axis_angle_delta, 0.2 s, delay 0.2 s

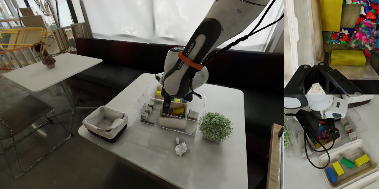R 561 -18 41, 15 -1 -99, -42 91 -7, 71. Camera 270 473 542, 56 -61 -56, -77 -64 -7

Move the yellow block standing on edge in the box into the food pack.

position: 0.1 0.0 -0.8; rotation: -0.04 -0.02 1.00 0.4; gripper: 7.0
